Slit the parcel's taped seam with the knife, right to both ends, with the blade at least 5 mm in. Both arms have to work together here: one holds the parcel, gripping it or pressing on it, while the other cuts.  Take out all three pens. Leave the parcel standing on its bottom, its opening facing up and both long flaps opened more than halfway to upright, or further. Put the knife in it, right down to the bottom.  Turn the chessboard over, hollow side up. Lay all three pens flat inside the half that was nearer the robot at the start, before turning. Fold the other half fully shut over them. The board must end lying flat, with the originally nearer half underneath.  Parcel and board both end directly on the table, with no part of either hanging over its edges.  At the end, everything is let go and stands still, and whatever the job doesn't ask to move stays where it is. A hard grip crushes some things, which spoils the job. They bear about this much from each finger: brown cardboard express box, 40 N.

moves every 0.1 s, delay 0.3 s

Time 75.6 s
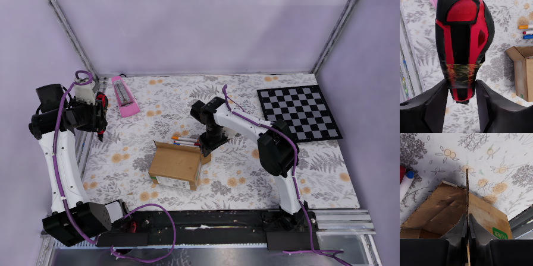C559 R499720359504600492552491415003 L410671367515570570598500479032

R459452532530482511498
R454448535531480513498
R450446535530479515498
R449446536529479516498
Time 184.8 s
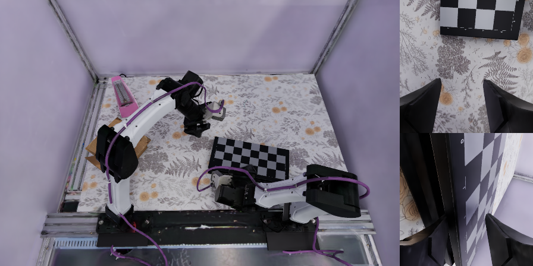C559 R542729344504552585511415551046 L496697373555584495487502401051

R482431491500497505500
R486443497501498505500
R492462499501498502500
R503483500501498495500
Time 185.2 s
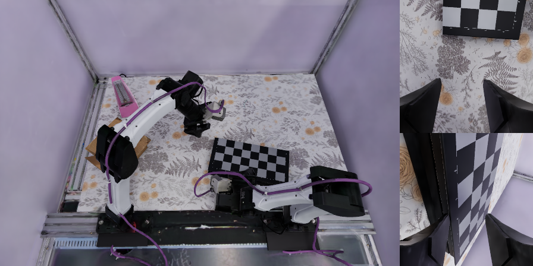C559 R540722339504554584509416553047 L496697373555584495487502401051

R504490500501498493500
R500490501501498496500
R498490501501498497500
R497490501501498498500
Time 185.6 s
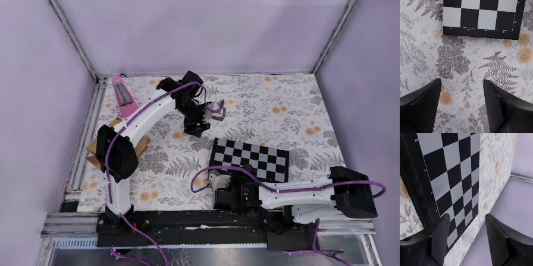C559 R538712339500554584515417553047 L496697373555584495487502401051

R496491501
R497494501
R498496501
R499497501
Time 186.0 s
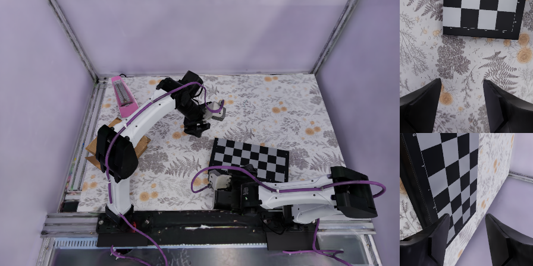C559 R538711338501554584513416553047 L496697373555584495487502401051

R499498501
hold
hold
hold
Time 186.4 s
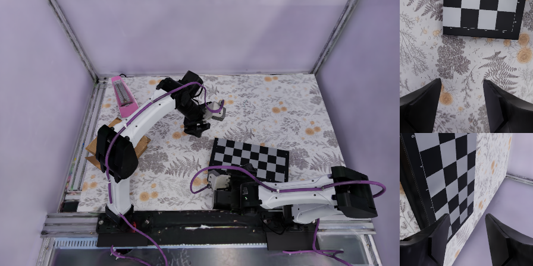C559 R537710339501554584511416553047 L496697373555584495487502401051

hold
hold
hold
hold
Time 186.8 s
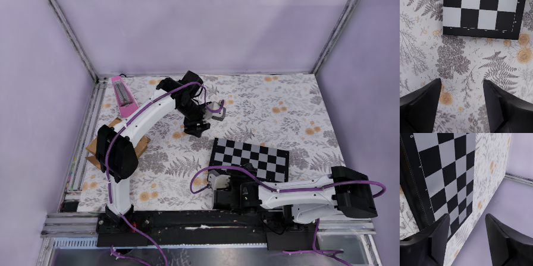C559 R537710339501553585510416553047 L496697373555584495487502401051

hold
hold
hold
hold
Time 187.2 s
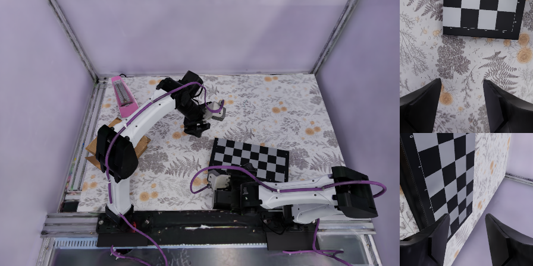C559 R537710339501553585511416553047 L496697373555584495487502401051

hold
hold
hold
hold
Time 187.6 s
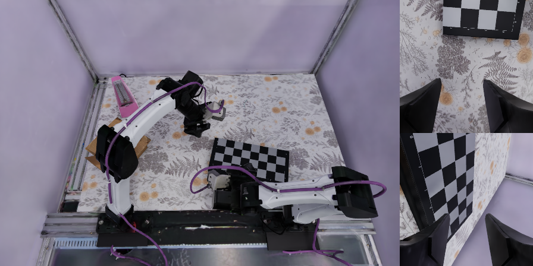C559 R537710339501553585511416553047 L496697373555584495487502401051

done
